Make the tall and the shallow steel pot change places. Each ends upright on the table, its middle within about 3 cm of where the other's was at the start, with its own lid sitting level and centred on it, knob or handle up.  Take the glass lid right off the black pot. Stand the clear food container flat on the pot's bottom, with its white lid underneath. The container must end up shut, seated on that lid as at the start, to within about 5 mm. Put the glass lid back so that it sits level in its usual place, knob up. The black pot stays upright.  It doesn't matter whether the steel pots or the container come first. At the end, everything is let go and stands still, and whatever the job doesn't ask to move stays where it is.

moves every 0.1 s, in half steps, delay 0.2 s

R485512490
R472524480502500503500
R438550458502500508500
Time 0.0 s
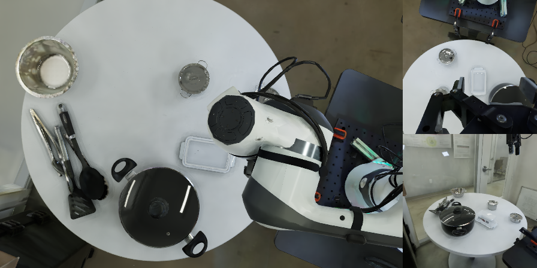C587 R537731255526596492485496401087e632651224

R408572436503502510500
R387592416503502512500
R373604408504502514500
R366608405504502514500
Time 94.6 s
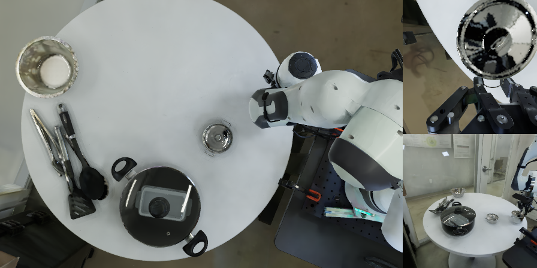C587 R565839303501600500413501549033e581675261

R493512511500502500540
R496508505500500500540
R500504500499500498532
R501500497499500498522
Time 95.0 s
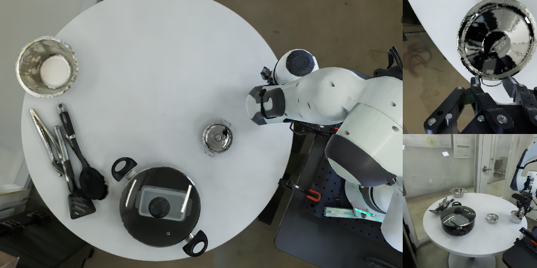C587 R563841305500600500413500550051e581677262

R502498496500500500513
R502496496
R502496496
R502496496
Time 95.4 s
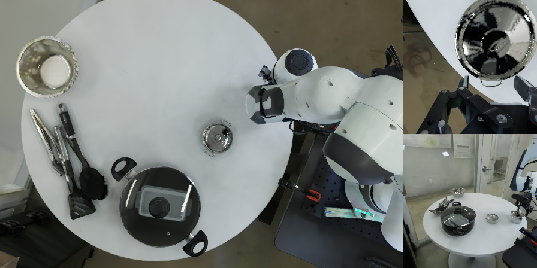C587 R563841306500600500413500550074e580677263

R502496496
R502496496
R502496496
R502496496
R501496497
R501496497
R499496498
R499496498
R497496499
R497496499
R498496501
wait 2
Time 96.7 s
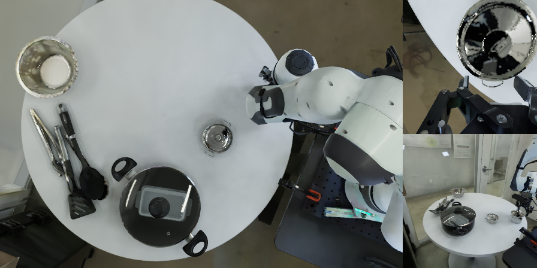C587 R563841305500600500413500550074e580677262

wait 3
R501480502
R502460503
R502422503
R500390500
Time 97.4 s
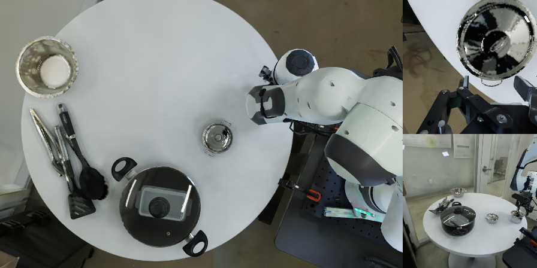C587 R563839306500600501413500550074e581675260

R477390477
R453400453493500500500
R419440418493500500500
R395474398
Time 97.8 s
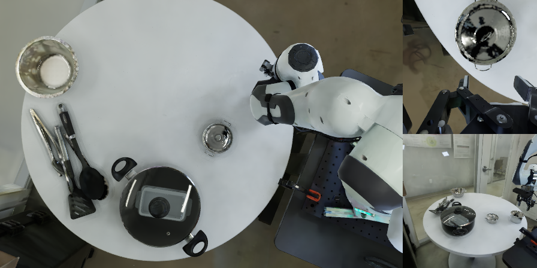C587 R558824305499600502413498549074e585667249

R378500389
R372512390499498494500
R373520401499498494500
R375528416500498493500
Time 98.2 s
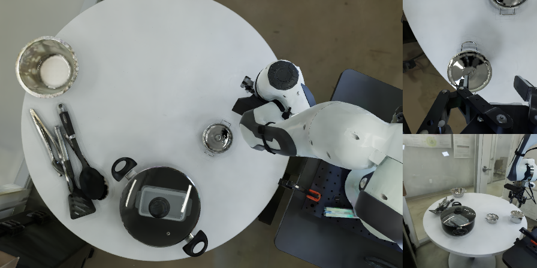C587 R540821286497600500413498548074e585665239

R405554447502500492500
R431576471501500490500
R463582496501502490500
R479578512502504492500
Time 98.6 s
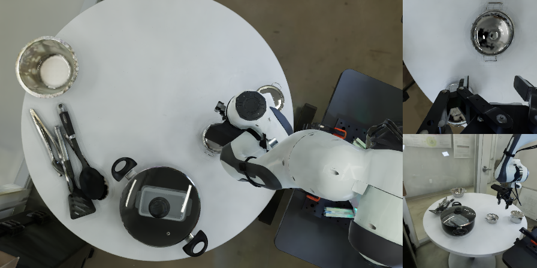C587 R526825274498600499411498547074e579668234

R487558522501504495500
R488540523
R487526522
R487518517
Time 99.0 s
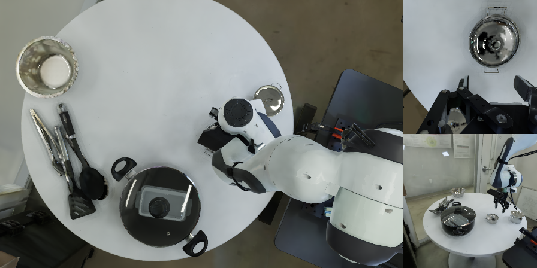C587 R525831274501600499412501547074e573672234

R488516514
R489516513
R493516511
R496514509
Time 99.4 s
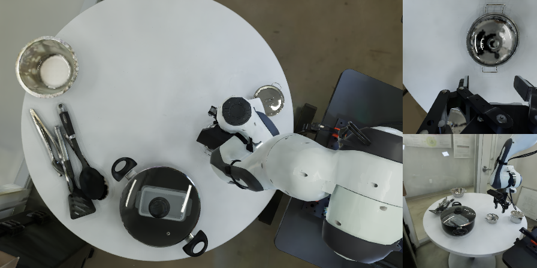C587 R524832274500600499412501548074e572674235

R499510505
R499504503
hold
R499496498
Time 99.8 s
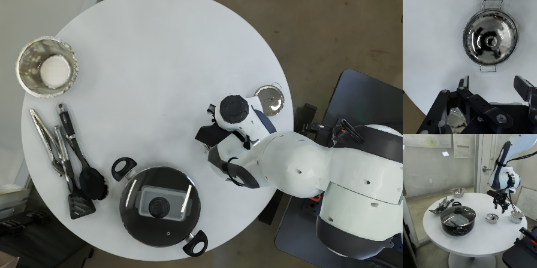C587 R524834276501600500412501548074e571675235

R501494497
R501494497
R502494499
R502494499
R502494499
R502494499
R502496499
R501496497
R501496497
R503496498
R503496498
R503498498
R505498497
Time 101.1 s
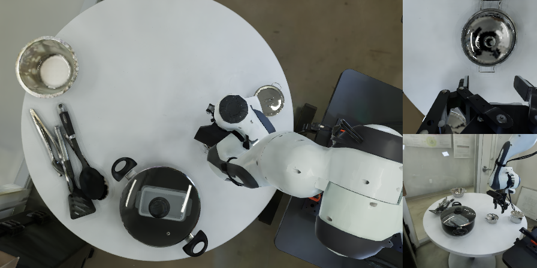C587 R523834276501600500412501548074e571675235

R503500498
hold
hold
hold
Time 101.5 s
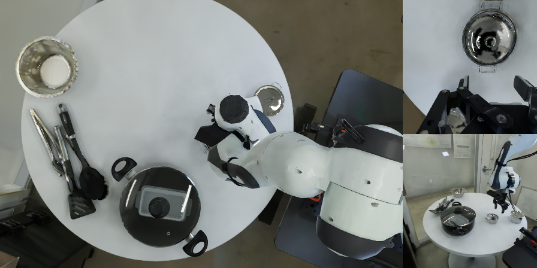C587 R524834276501600499412501548074e571675235

R503512501
R504522502500502500500
R504536502
R502550503
R499560505
R497566507
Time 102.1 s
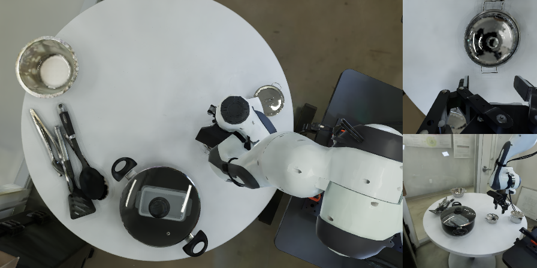C587 R524835275501600499413501549074e570676236

R493564509
R489558509
R486546511
R486536511
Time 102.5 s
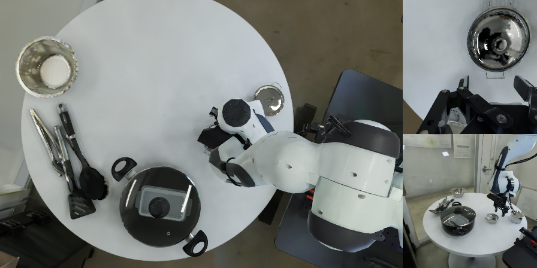C587 R526841274501600500413501549074e567679238

R486528511
R487524510
R489522509
R489522509
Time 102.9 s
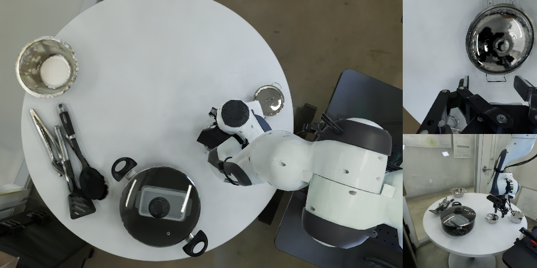C587 R525843274501600500413501549074e565681239

R492520510
R495516508
R498510504500500500460
R497502499500500500460
